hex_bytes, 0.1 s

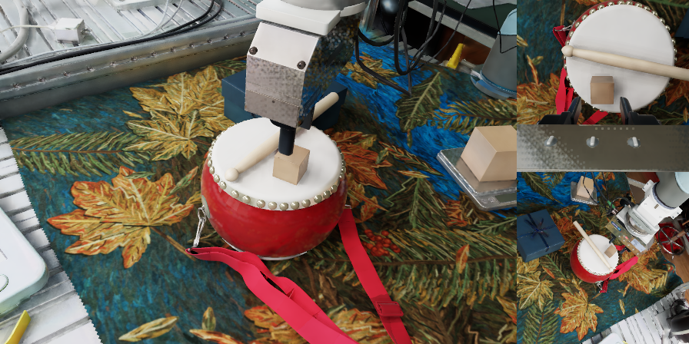R 58 271 363, 1 100 0, 46 0 89, 43. Camera 445, 4 67 74, 100 -6 0

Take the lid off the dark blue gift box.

800800800800800800990
